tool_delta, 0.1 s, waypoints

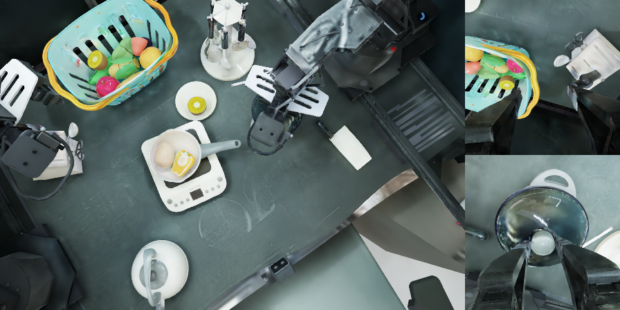R 108 620 211, -1 100 0, -91 -1 42, 27. L -315 496 155, 9 97 21, -63 22 -74, 53. Camera 716, 1 99 17, 100 -1 0

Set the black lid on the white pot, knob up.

R498500504501499500482 L500500500500500500501
